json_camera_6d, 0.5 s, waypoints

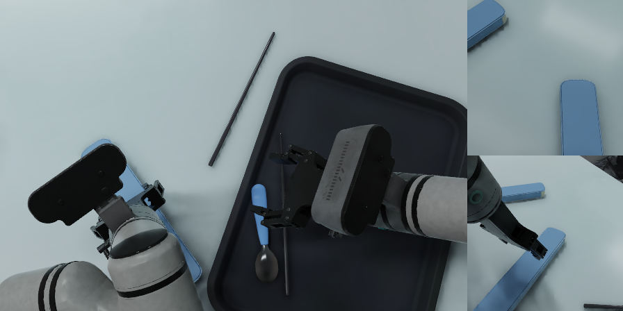R 48 36 695, -63 -5 77, 35 -91 22, 64. L -139 67 747, -24 -10 96, 80 -58 14, 64. Camera 826, 0 -25 -97
{"right": {"position": [0.048, 0.036, 0.695], "rotation": [-0.690, -0.412, -0.595, 0.349, -0.910, 0.225], "gripper": 0.064}, "left": {"position": [-0.139, 0.067, 0.747], "rotation": [-0.547, -0.808, -0.221, 0.801, -0.582, 0.144], "gripper": 0.064}}

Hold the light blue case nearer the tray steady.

{"right": {"position": [0.041, 0.040, 0.695], "rotation": [-0.698, -0.406, -0.589, 0.336, -0.913, 0.231], "gripper": 0.064}, "left": {"position": [-0.135, 0.069, 0.749], "rotation": [-0.537, -0.813, -0.225, 0.806, -0.573, 0.147], "gripper": 0.064}}
